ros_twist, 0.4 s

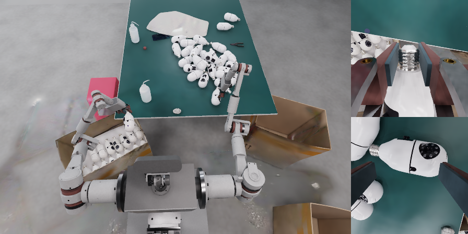R 660 -391 105, 19 5 -98, -97 14 -18, 77. L 518 235 110, 20 -30 -93, 17 -93 33, 24. Camera -118 -49 1188, 48 -2 -88, -4 -100 0

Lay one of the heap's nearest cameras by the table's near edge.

right_twist: {linear: {x: 0.050, y: -0.143, z: -0.007}, angular: {x: -0.24, y: -0.30, z: -1.37}}
right_gripper: {position: 0.078}
left_twist: {linear: {x: -0.062, y: 0.255, z: -0.088}, angular: {x: 0.24, y: 0.12, z: 0.15}}
left_gripper: {position: 0.000}
